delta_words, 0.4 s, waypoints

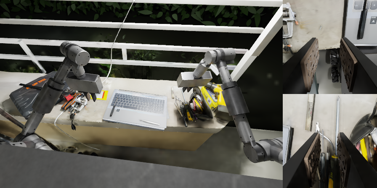R 268 610 522, -2 97 26, 100 0 7, 19. L -262 572 428, 0 100 1, 98 0 -18, 24. Base. Head 7 51. Camera 722, 0 78 62, 100 0 0

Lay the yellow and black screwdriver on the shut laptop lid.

R right 20 down 8 away 3 tipaway 0 open 1 L right 0 open 1 B500500500 E500500
